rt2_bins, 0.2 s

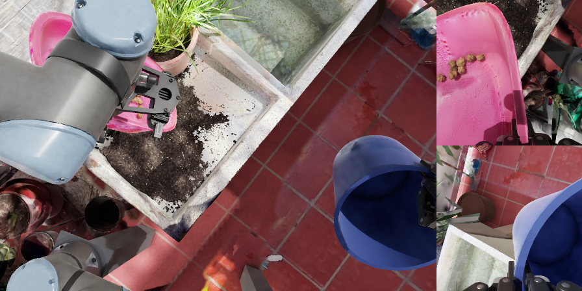R 482 -294 433, 46 0 -89, -89 -1 -46, 12. L 379 246 387, -21 31 -93, -96 -24 13, 10. Camera 319 1 960, 15 6 -99, 36 -93 0

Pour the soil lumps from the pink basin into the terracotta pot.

0 128 128 128 128 128 128 255 159 153 133 138 142 113 254
